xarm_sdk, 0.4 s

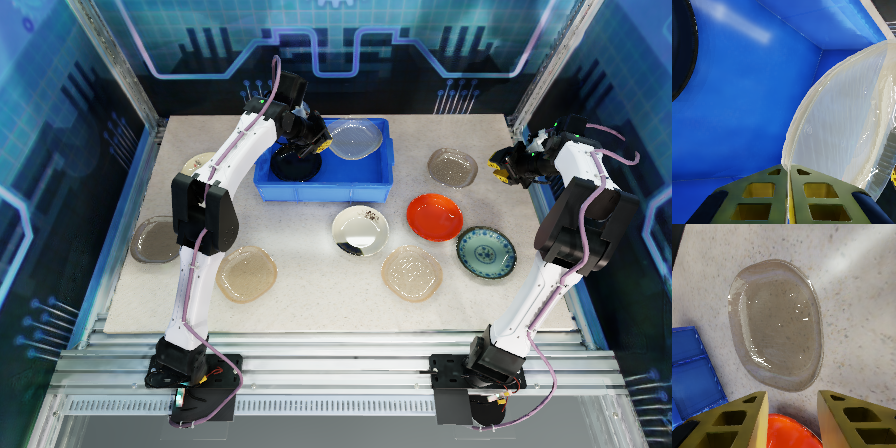R 486 -414 103, 52 42 -75, -43 -63 -65, 27. L 524 26 154, 36 -54 -76, 30 -71 64, 3. Camera -113 0 846, 50 0 -87, 0 -100 0
right.set_servo_cartesian([486.5, -414.3, 102.7, -139.2, -8.3, -41.6])
right.set_gripper_position(241)
left.set_servo_cartesian([523.8, 25.5, 153.5, 139.8, -5.1, 27.3])
left.set_gripper_position(24)

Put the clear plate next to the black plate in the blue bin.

right.set_servo_cartesian([472.6, -411.3, 98.8, -138.7, -5.0, -40.4])
right.set_gripper_position(247)
left.set_servo_cartesian([525.2, 34.0, 147.8, 140.7, -3.4, 28.7])
left.set_gripper_position(0)
